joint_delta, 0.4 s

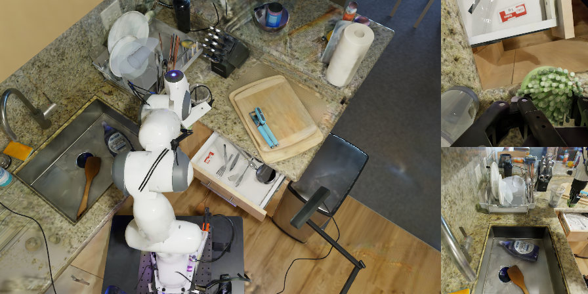R joints -5 3 2 -129 -3 133 -46, 526 -36 124, 0 -3 -100, -68 73 -2, 39. Camera -275 -184 1482, 45 0 -89, 0 -100 1

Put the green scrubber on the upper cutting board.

R419630442683542449428461
